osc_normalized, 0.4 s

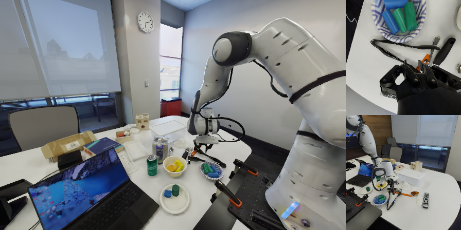R 456 -183 69, 2 -11 -99, 79 61 -5, 44. Camera 87 492 612, 67 -65 -34, -69 -73 3

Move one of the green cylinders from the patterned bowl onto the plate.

[-0.204, 0.236, 0.010, -0.027, -0.019, 0.188, 0.01]
